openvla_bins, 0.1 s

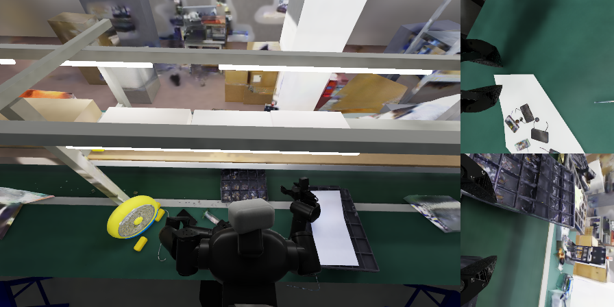R 398 214 1218, -22 -25 94, 97 -18 18, 92. L 57 636 1146, 22 78 59, 73 -53 44, 32. Camera 1307, 2 -62 -78

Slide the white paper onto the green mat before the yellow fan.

128 128 128 128 128 128 255 129 128 128 128 128 128 89
